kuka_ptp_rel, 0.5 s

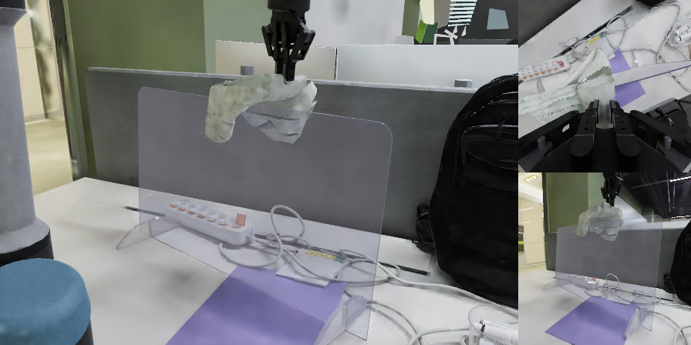R joints -205 -88 77 -79 -87 6, 515 -80 468, 1 5 -100, -52 -85 -5, 15. Camera -283 -409 555, 86 41 -31, 43 -90 0

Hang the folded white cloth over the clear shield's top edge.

PTP_REL {A1 -0.10, A2 -0.97, A3 2.79, A4 -1.82, A5 0.00, A6 -0.10}
GRIP(0.4)
